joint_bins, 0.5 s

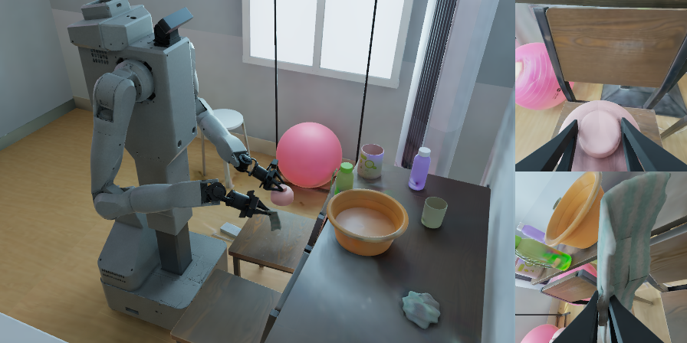R joints 8 -17 3 116 -70 -37 -25, 567 -190 476, 83 34 -44, -3 -76 -65, 9. L joints -14 32 -28 -105 37 9 -38, 484 213 295, 88 9 -46, 10 -99 -1, 45. Torso joints -295. Base. Camera 1007 -1390 1530, -31 77 -56, 93 37 0

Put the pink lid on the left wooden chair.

75 126 153 103 119 121 104 6 129 107 101 183 102 86 147 109 128 128 128 128
